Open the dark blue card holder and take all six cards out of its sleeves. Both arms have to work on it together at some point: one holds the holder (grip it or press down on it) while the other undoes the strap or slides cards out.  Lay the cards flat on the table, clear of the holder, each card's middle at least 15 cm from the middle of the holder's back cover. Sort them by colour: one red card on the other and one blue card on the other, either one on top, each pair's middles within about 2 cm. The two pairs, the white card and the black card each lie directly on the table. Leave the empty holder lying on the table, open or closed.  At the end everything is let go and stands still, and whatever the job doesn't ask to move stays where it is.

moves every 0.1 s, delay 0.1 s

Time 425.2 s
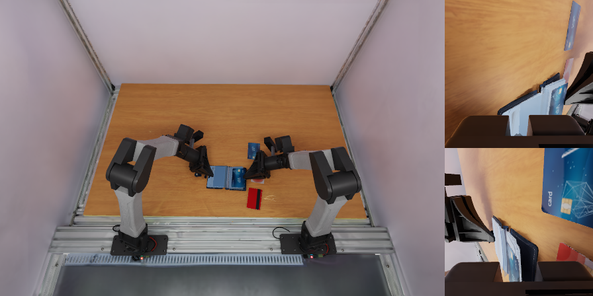C560 R521729348414551507550586497008 L490734349572568486569427499000

L486521500501499511500
R500500500500500500492 L486521500501499511500
R500500500500500500492 L486521500501499511500
L486521500501499511500
L486521500501499511500
L486521500501499511500
L486521500501499511500
L486521500501499511500
L486521500501499511500
L486521500501499511500
L486521500501499511500
L486521500501499511500
L486521500501499511500
L486521500501499511500
R503501499 L486521500501499511500
R506500499 L486521500501499511500
R505500498 L486521500501499511500
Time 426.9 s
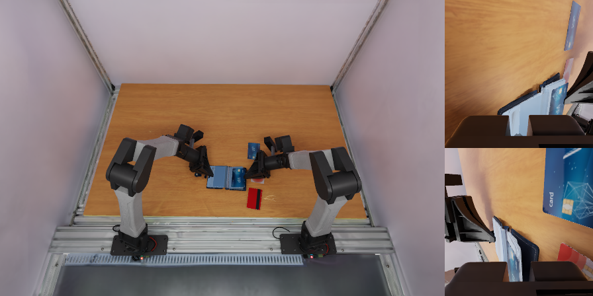C560 R521729348414551507550586497001 L490734349572568486569427499000

R507500500 L486521500501499511500
R508500500 L486521500501499511500
R507500501 L486521500501499511500
R505500501 L486521500501499511500
R503500501 L486521500501499511500
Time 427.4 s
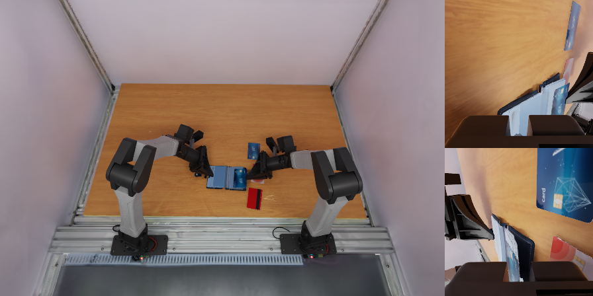C560 R523729348414551506550586496001 L490734349572568486569427499000

R502500501502499500514 L486521500501499511500
R502500501501499500510 L486521500501499511500
R502500501501500500508 L486521500501499511500
R501500503502500500495 L486521500501499511500
R500499502 L486521500501499511500
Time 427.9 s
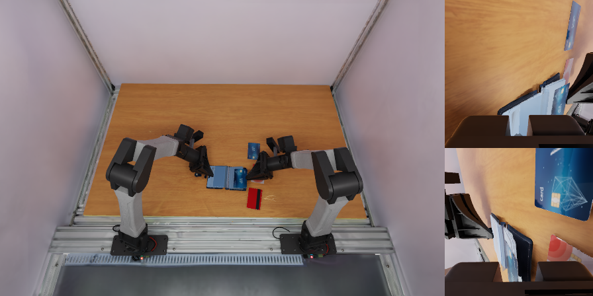C560 R524729348414551506551586496008 L490734349572568486569427499000

L486521500501499511500
L486521500501499511500
L486521500501499511500
L486521500501499511500
L486521500501499511500
L486521500501499511500
L486521500501499511500
L486521500501499511500
L486521500501499511500
L486521500501499511500
L486521500501499511500
L486521500501499511500
R498501500 L486521500501499511500
R496501499 L486521500501499511500
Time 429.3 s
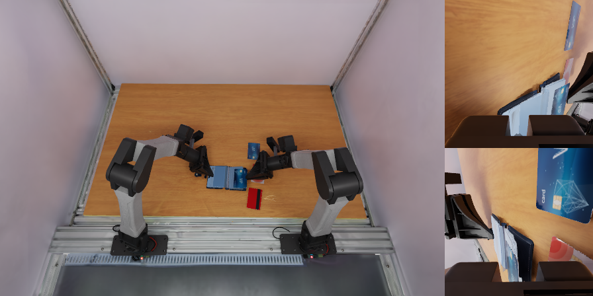C560 R524729348414551507551586498009 L490734349572568486569427499000

R494502498 L486521500501499511500
R494502496 L486521500501499511500
R494503494496500499500 L486521500501499511500
R496503492496500499500 L486521500501499511500
R497503493496500500500 L486521500501499511500
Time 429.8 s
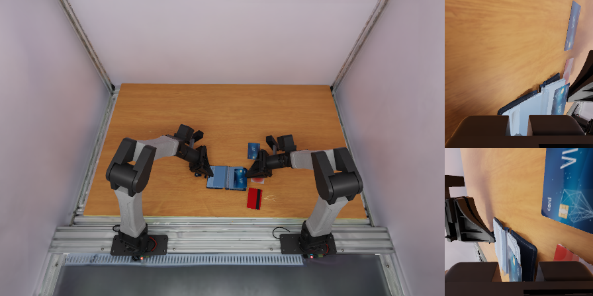C560 R523729350414550509551586500009 L490734349572568486569427499000

R498503493496500500500 L486521500501499511500
R498503493496499500500 L486521500501499511500
R498503492496499500500 L486521500501499511500
R498503493497499500500 L486521500501499511500
R499503493497500500500 L486521500501499511500
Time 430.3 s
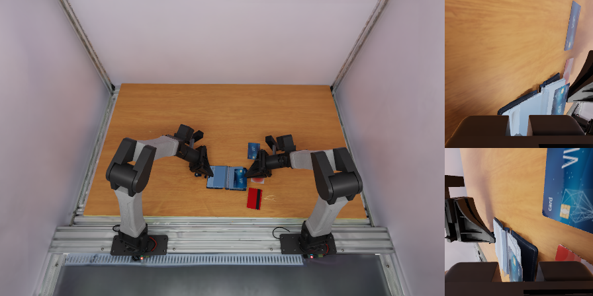C560 R522729350414550508551586500009 L490734349572568486569427499000

R500503494497500500500 L486521500501499511500
R500503495 L486521500501499511500
R501503495 L486521500501499511500
R501503495 L486521500501499511500
R500502496 L486521500501499511500
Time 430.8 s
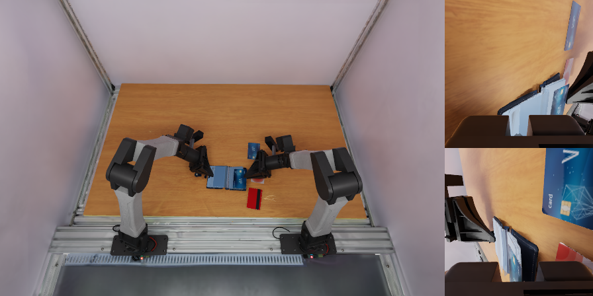C560 R522729349414551508551586498009 L490734349572568486569427499000

R500501498 L486521500501499511500
L486521500501499511500
L486521500501499511500
R500500500500500500491 L486521500501499511500
R500500500500500500491 L486521500501499511500
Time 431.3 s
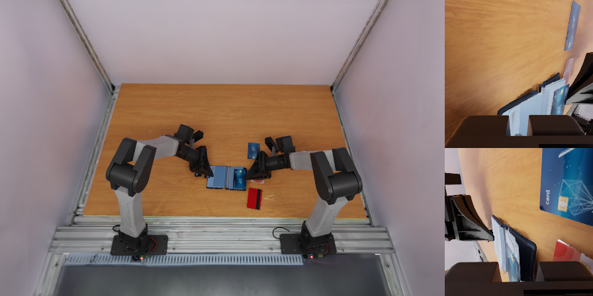C560 R522729348414551507551586497005 L490734349572568486569427499000

L486521500501499511500
L486521500501499511500
L486521500501499511500
L486521500501499511500
L486521500501499511500
L486521500501499511500
L486521500501499511500
L486521500501499511500
L486521500501499511500
L486521500501499511500
L486521500501499511500
R501496500 L486521500501499511500
R502492499 L486521500501499511500
R505488499 L486521500501499511500
R509484502 L486521500501499511500
R515483505504499500499 L486521500501499511500
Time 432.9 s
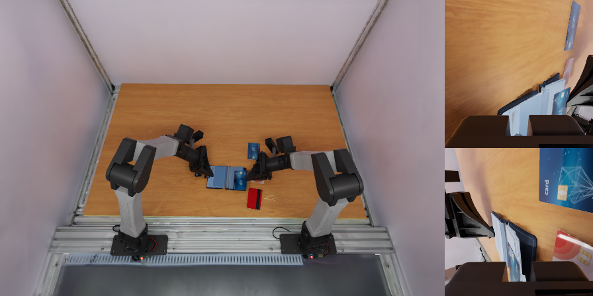C560 R522728346414552504551586494002 L490734349572568486569427499000

R519481509506500501499 L486521500501499511500
R523483524509499502499 L486521500501499511500
R525485535510499502499 L486521500501499511500
R523489547511498503499 L486521500501499511500
R520496549510497503500 L486521500501499511500
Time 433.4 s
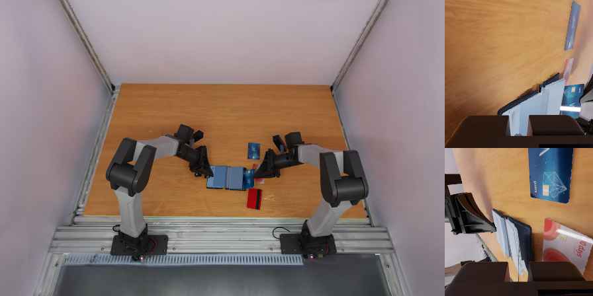C560 R531723348415553503553584490000 L490734349572568486569427499000

R515499548508497503500 L486521500501499511500
R513499548508497503500 L486521500501499511500
R511500549507498503500 L486521500501499511500
R510501549507498503500 L486521500501499511500
R509504547506499503500 L486521500501499511500
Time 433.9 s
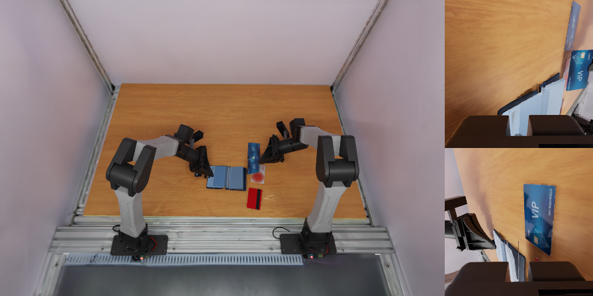C560 R536724365415553503553585494000 L490734349572568486569427499000

R508505543505499504500 L486521500501499511500
R507504535504500504500 L486521500501499511500
R506505528504500503500 L486521500501499511500
R505506523503500503500 L486521500501499511500
R505507521503500503500 L486521500501499511500
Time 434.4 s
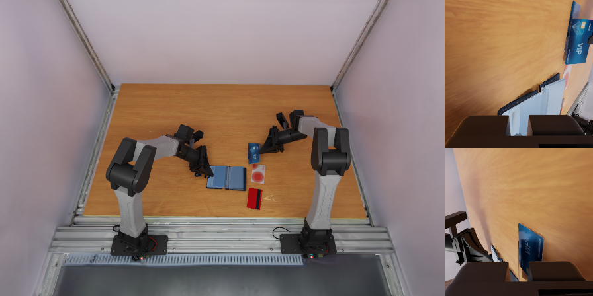C560 R538727377415553503553585497000 L490734349572568486569427499000

R505507519502500503500 L486521500501499511500
R506507517 L486521500501499511500
R506508516 L486521500501499511500
R506507513 L486521500501499511500
R506509511 L486521500501499511500
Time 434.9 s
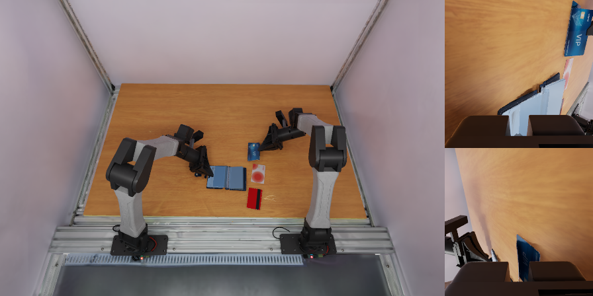C560 R538729381414551502551586498000 L490734349572568486569427499000

R506512509 L486521500501499511500
R507513509 L486521500501499511500
R507512509 L486521500501499511500
R507510509 L486521500501499511500
R507509509 L486521500501499511500
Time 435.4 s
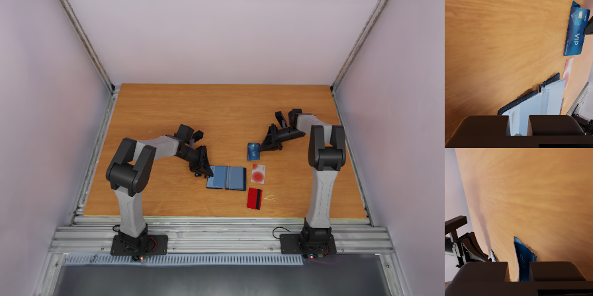C560 R538730381413550502550587497000 L490734349572568486569427499000

R507508509 L486521500501499511500
R506507508 L486521500501499511500
R504504506 L486521500501499511500
R502502503 L486521500501499511500
R501501501 L486521501501499511500
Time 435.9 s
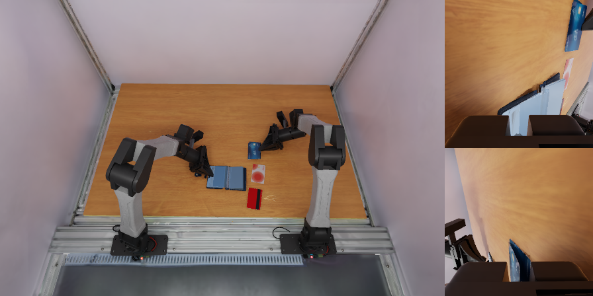C560 R539732383413550503550587498001 L490734349572568486569427499000

L486521500501499511500
L486521500501499511500
R500501500500500499514 L486521500501499511500
R500501500500500499509 L486521500501499511500
R500501500500500500507 L486521500501499511500
L486521500501499511500
L486521500501499511500
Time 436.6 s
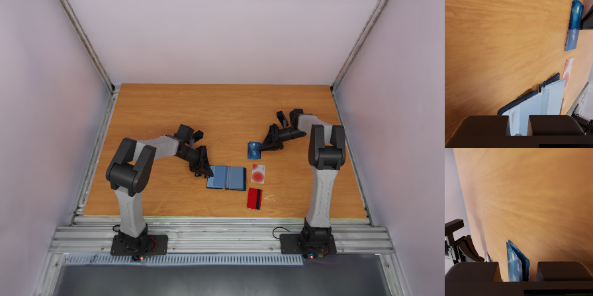C560 R539732383414551504551586498009 L490734349572568486569427499000

L486521500501499511500
L486521500501499511500
R504498499 L486521500501499511500
R510497499 L486521501501499511500
R512487499 L486521500501499511500
R512478500 L486521500501499511500
R501465502 L486521500501499511500
R490455503504499501500 L486521500501499511500
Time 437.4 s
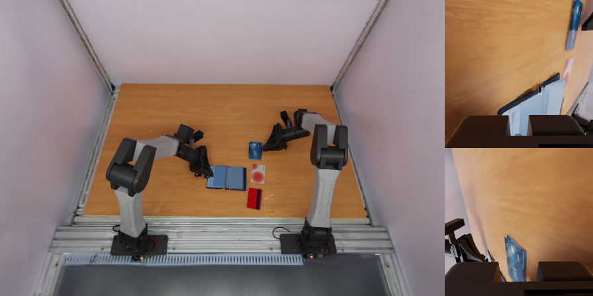C560 R543731383414551503551586496009 L490734349572568486569427499000

R483459490504500499492 L490517500501499509500
R478462475504500497492 L493513499501499506500
R475467464502500496500 L495510497501499505500
R475477457498501496500 L496506498501499504500
R476485455496502495500 L498501498501499503500
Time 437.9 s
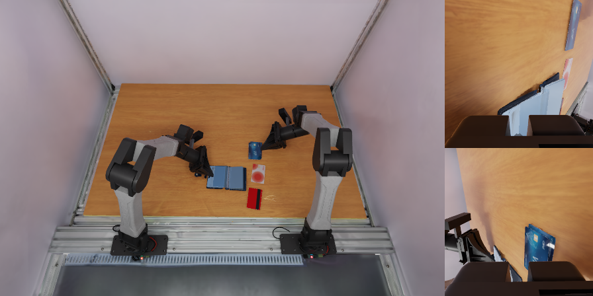C560 R539723378417555505555584501000 L490734349572568486568427499000

R478488455495502495500 L499498499501500502500
R478490456496502495500 L499492499
R477492456497502495500 L499486499
R479493457497503495500 L499482501
R480497460496503495500 L500483504504499502500
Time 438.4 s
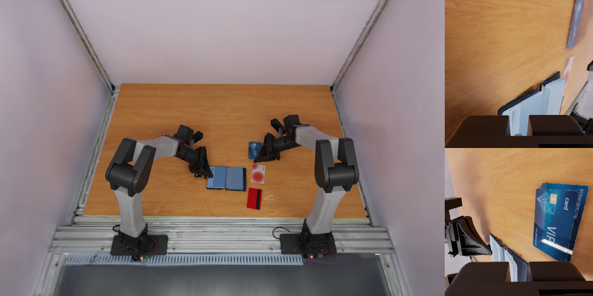C560 R531724362421562505562579500000 L489733347571568484569428501000

R483499465496503495500 L502483509506499500500
R485501470496503496500 L502483510507499500500
R488500473497502497500 L502483510507499500500
R490498477498502498500 L502483510507499500500
R492496481 L502483510507500499500
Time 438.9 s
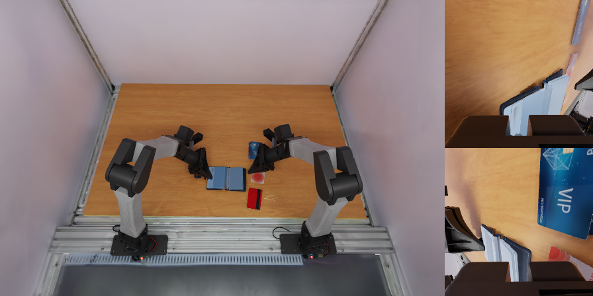C560 R525727353426567505567574498000 L489733346570569483571429502000

R493496485 L503484510506500498500
R494497488 L503486509505500498500
R495498489 L503489508503500498500
R495499488 L503492506503500498500
R495501488 L502495504
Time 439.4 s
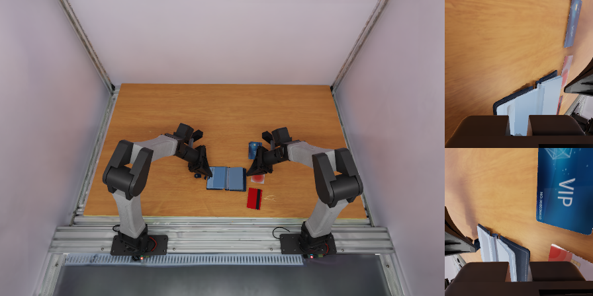C560 R524729352427568507568573498000 L489730348570570486571429499000

R495502487497500501500 L501497502
R496501487497500501500 L501499502
R496501486496499501500 L501499501
R496500486496499501500 L501499501
R496499486496499501500
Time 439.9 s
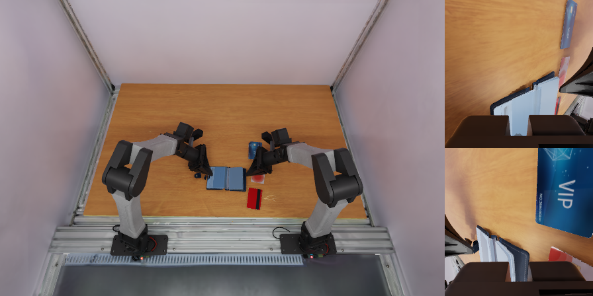C560 R524730352427568508568573498000 L489730348570570487571429498000

R497499487496499501500
R497499487496499501500
R497498489497499501500
R498497492
R499496495
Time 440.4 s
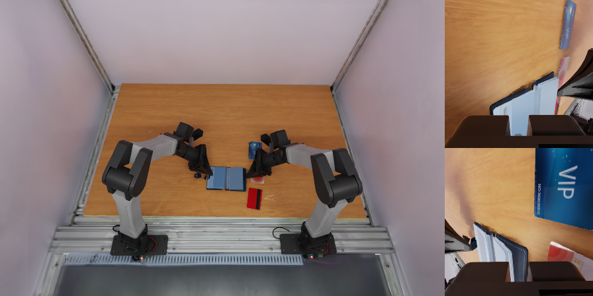C560 R523731349428569506569573497000 L489730348570570487570429498000

R499495498
R499494499
R499494500
R499496501
R499498501
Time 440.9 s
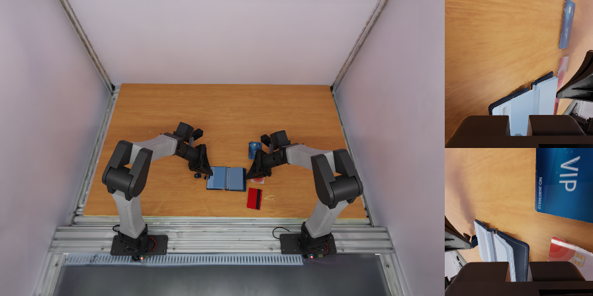C560 R523730348427568505568573496000 L490729348571570487570429498000

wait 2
R499501500 L498503500
R499503499 L496505499500499500500
R498504499500499500500 L495508498
R498505499 L493510495498498501500
R499508499 L493513493497498501500
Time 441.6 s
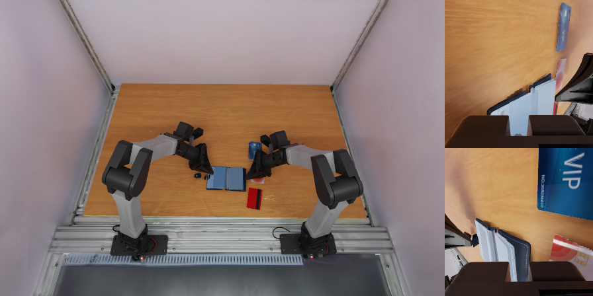C560 R522730348427568505568573497000 L490729350572569489569428496000

R501512500500499499500 L492515491496499502500
R501512498 L493513492495499502500
R501511499 L493513492495499502500
R501511499 L493514492495499502500
R503513498498500497500 L493515491495499503500
R504516497498500496500 L493516491495499503500
R506518497497500495500 L492516491495499503500
R506519497498501494500 L492517491495499503500
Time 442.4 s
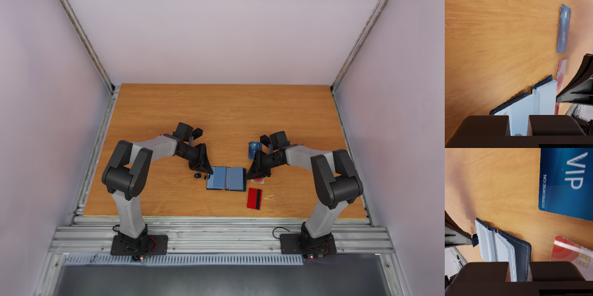C560 R522730348427568505568574497000 L490730350572569490569428496000

R506518498498500495500 L492517491495499503500
R505517498498500495500 L492516491495499503500
R504514500498500496500 L492516491495499503500
R504514500499500496500 L492516491495499503500
R504514500499500496500 L494514493495499503500
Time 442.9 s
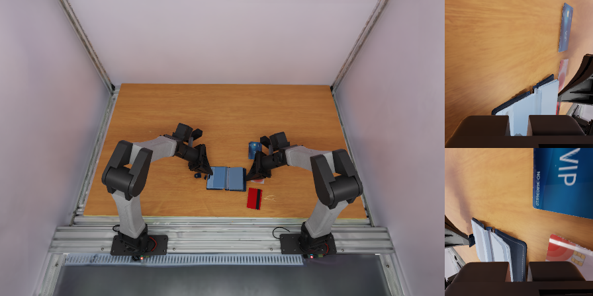C560 R523731347428569505569573497000 L489731349572569490569428497000

R504514500498500496500 L496511495497499502500
R503512500499500497500 L498508497
R502506501 L498505498
R502505501 L499503501
R502505501 L499502501
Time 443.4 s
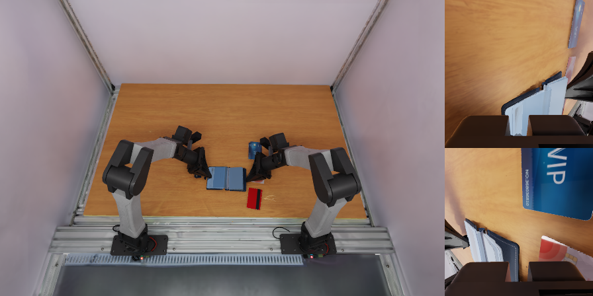C560 R523734347429570504570571495000 L488734347571569488570428499000

R501505501 L499502501
R501505501 L499502501
R502505501 L499502501
R502505501 L499502501
R501505501 L499502501
R501505501 L499502501
R502505501 L499502501
R502505501 L499502501
R502505501 L500502501
R502505501
R502505501 L501501500
R502505501 L503501500
R501505501 L505501500
R502505501 L506501499
R502505501 L507501499
R502505501 L507501499
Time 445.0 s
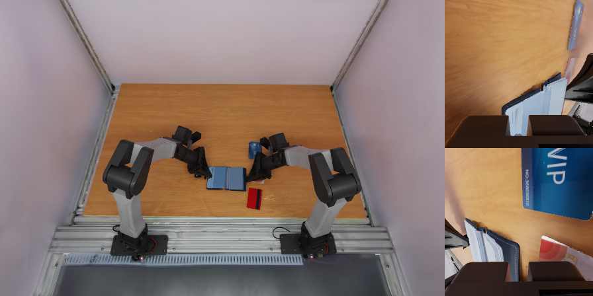C560 R523734347429570504570571495000 L488733348572569489569428500000

R501505501 L508501498
R501505501 L509501498
R502505501 L508501497
R502505501 L507501497
R502505501 L506501496
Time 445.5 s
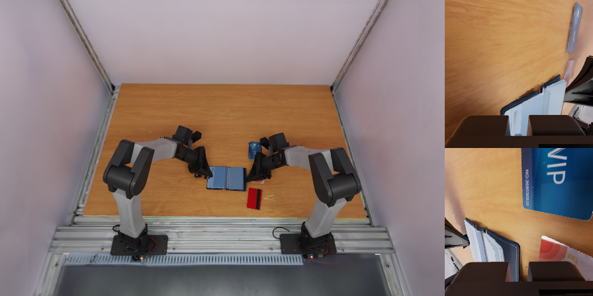C560 R523734347429570504570571495000 L489734349572569489569428501000

R502505501 L507501497
R502505501 L507501496
R502505501 L506501497
R501505501 L505501497
R502505501 L505501497
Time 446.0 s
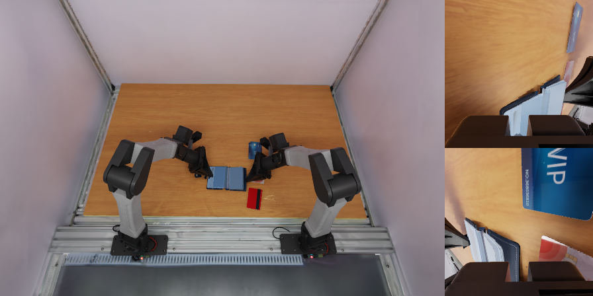C560 R523734347429570504570571495000 L490734349572569490569428501000

R502505501 L505501497
R502505501 L505501497
R502505501 L500505497500502503500
R502505501 L495510498500502505500
R502505501 L498503499500502502500
R502505501 L501496500500502500500
R502505501 L501490499
R502505501 L501483500
R502505501 L501484500
R502505501 L502485503503502498500
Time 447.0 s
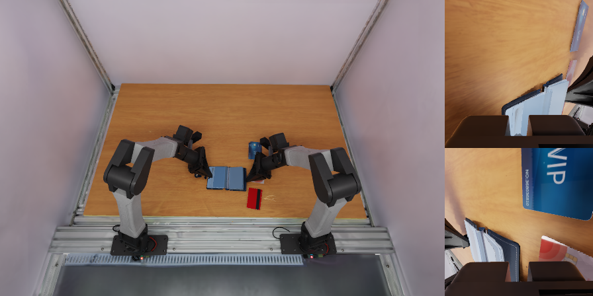C560 R523734347429570504570571495000 L489733348570570487571430504000

R502505501 L503485504504503498500
R501505501 L503485504504503498500
R502505501 L504485504505503497500
R502505501 L504485504505502497500
R502505501 L504485504504502497500
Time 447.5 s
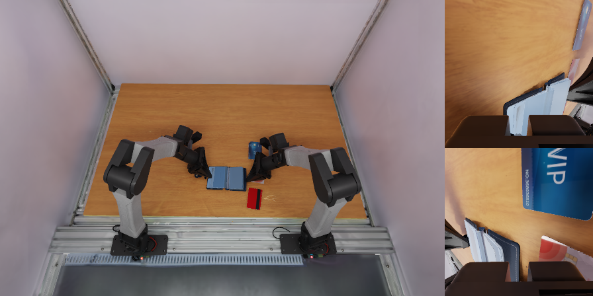C560 R523734347429570504570571495000 L488733347569571487572431503000

R502505501 L504485504504501497500
R502505501 L504486504504501497500
R502505501 L504489502502501497500
R501505501 L503494501
R502505501 L502497498
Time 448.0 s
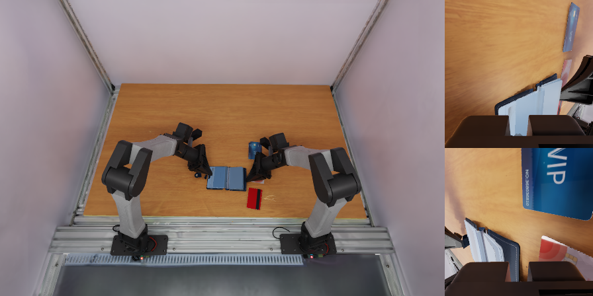C560 R523734347429570504570571495000 L489730349570571489571430500000

R502505501 L502499497
R502505501 L501499497
R502505501 L501499497
R502505501 L501500498
R502505501
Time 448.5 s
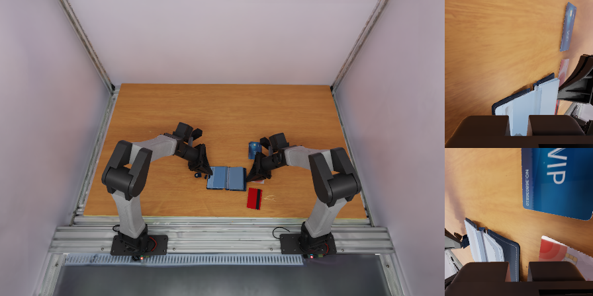C560 R523734347429570504570571495000 L489730349571570488570429499000

R502505501
R501505501
R502505501
R502505501 L495504499
R502505501 L491507499
R502505501 L489508499
R502505501 L490511498
R502505501 L490514497
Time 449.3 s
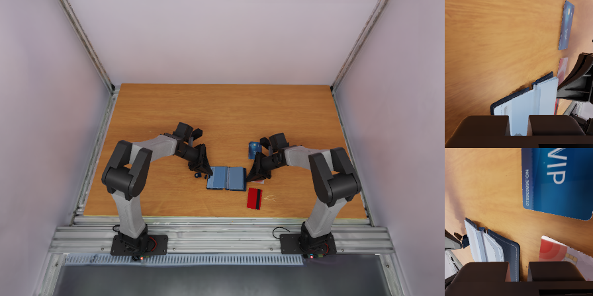C560 R523734347429570504570571495000 L489730349571569488569428498000

R502505501 L492515496
R501505501 L492517495
R502505501 L492518495497499502500
R502505501 L492519495497499502500
R502505501 L492520495497498503500
